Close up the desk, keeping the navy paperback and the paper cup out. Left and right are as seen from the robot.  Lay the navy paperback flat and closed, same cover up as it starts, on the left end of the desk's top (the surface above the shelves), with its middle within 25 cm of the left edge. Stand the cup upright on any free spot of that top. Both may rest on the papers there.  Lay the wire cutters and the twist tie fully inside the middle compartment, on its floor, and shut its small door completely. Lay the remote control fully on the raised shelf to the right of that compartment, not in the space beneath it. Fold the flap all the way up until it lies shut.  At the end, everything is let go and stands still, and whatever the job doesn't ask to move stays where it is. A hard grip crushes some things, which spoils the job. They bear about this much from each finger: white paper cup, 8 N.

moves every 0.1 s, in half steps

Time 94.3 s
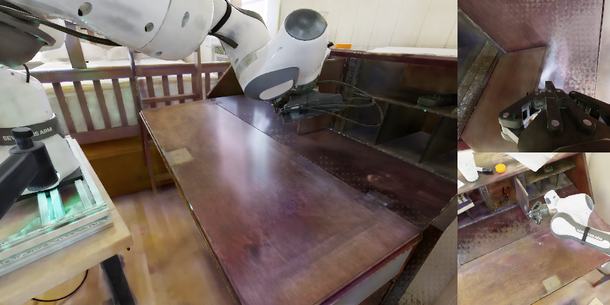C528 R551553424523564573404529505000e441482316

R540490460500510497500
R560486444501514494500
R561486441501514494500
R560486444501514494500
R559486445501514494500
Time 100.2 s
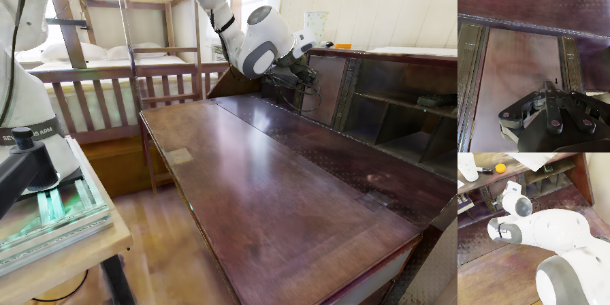C528 R577542463565560546441502581000e454456385

R491504494
R491504494
R491506494
R492508496
R490510497
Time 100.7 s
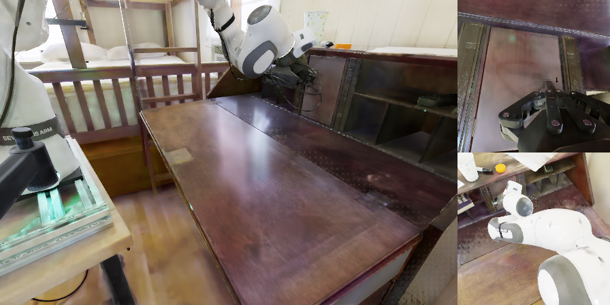C528 R577542463565560547440502580000e454455384

R492508499
R494506499
R497502500
hold
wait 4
R476500488
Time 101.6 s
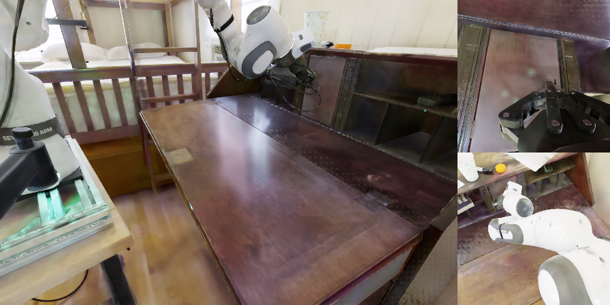C528 R576543463564561547440502580000e454455384

R450498478
R428490485490496510500
R415482494481490517500
R423474518470484523514
R434468532464482525513
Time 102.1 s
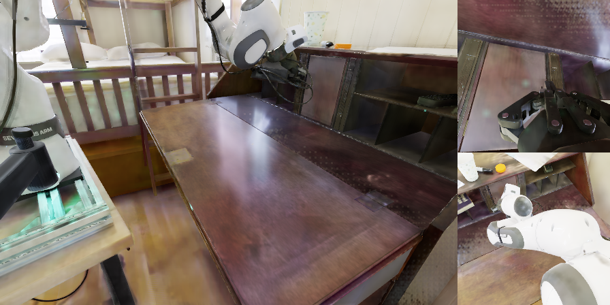C528 R566543462557569545435503576003e449447383

R448466544461478522518
R457468553459478519508
R467470563460474513516
R474472568459474509509
R475474577460474500517
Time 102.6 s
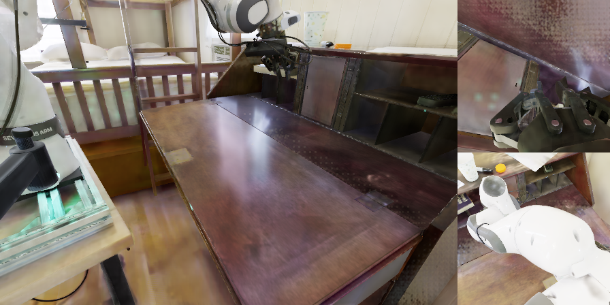C528 R553537471538588529421514559032e439438392

R476476584461472495510
R473478591462474486518
R472480592463474481510
R473484591465478471518
R473486591469480466510
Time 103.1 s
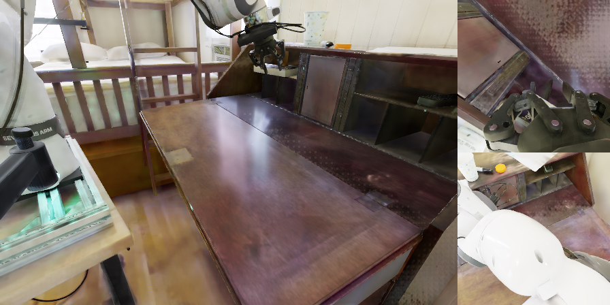C528 R546534484541590515414533539053e435438401

R474490588473484461508
R473492583473488458500
R475494579476492455500
R473498581478494451500
R475502579481496452500e451526585
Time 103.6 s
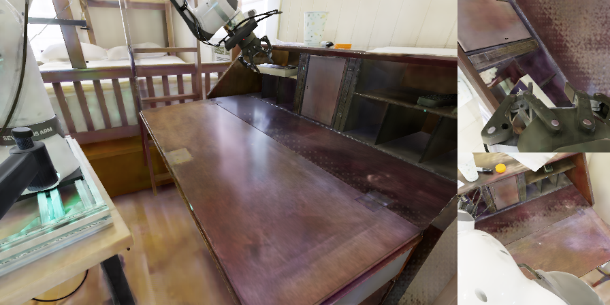C528 R540532495564577502425562523061e427438412

R473510581482498451500
R473516581482500451500
R473520583482500451500
R477520585484502449500
R479520589484502449500
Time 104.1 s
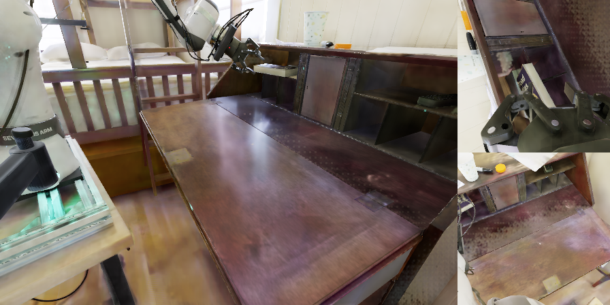C528 R534532502584553490448584514061e418442424

R482522589486504448500
R482524589487504450500
R488524580491500462500
R488524577492500466500
R491520570491500469500
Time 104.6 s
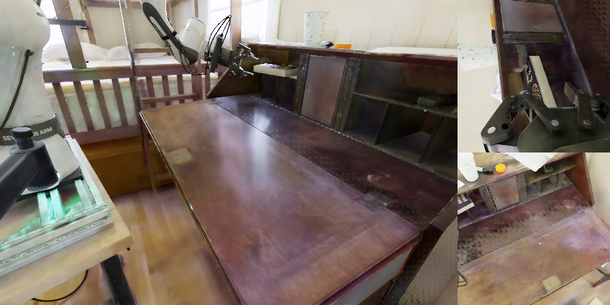C528 R531532509595526480475597506061e412453437

R489518568491502469500
R487522565493500475500
R482526566495498476500
R483526563495498476500
R483526563493500475500
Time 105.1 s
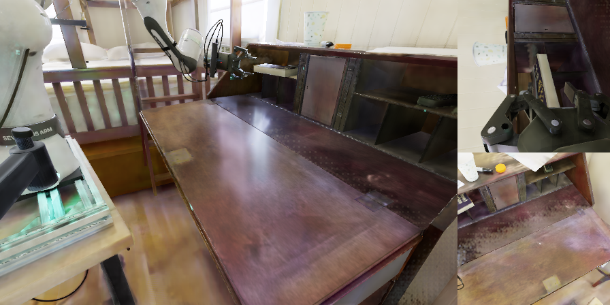C528 R530532512596510474490599502061e411463443

R480526563493500475500
R480528560497498482500
R482530556499494488500
R485528549501494494500
R488526544500492497500
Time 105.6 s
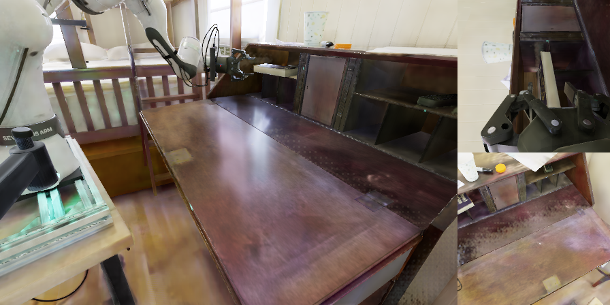C528 R530532515596501472499600500061e410471446

R486524541500492497500
R485526539500492500500
R485526537500494500500
R489522528
R498514517
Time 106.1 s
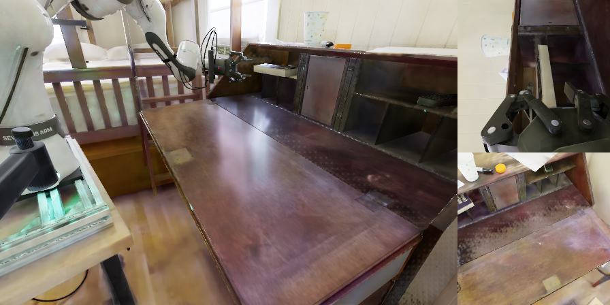C528 R527535520597500475500600499061e409474448

R504506505
R506500498
R504500495
R501502494
R500504493
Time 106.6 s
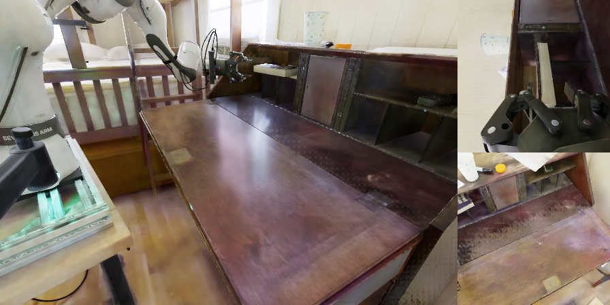C528 R528535521597499475501600500061e409476448

R498504494
R499502496
R499500496
R499500496
hold
R498498497
R496498498
R496498498
R496500498
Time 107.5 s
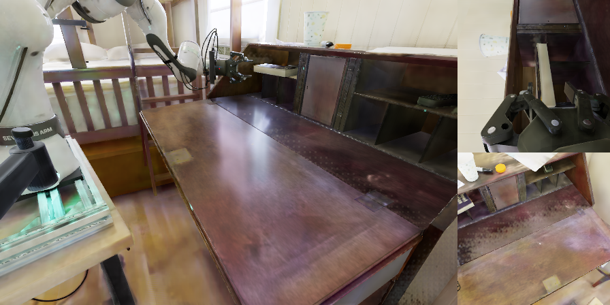C528 R528535520597500475500600500061e409476448

R496500498
R498502497
R498502497
R499502496
hold
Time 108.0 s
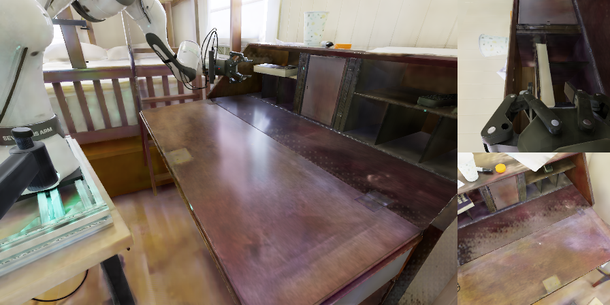C528 R528535520597501475499600500061e409475448

hold
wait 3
R517498509
R535498516499498498500
R548498524
R553498530
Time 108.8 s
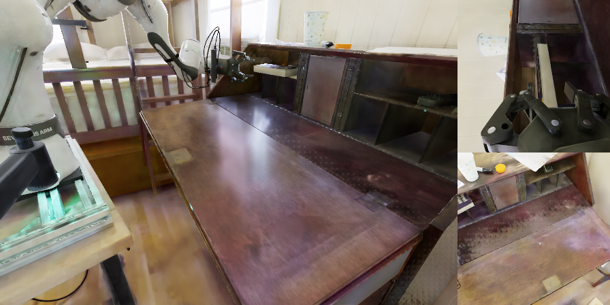C528 R531534520597502475498600500061e411475447

R551504534
R538510534
R531514534
R525514533
R523514533
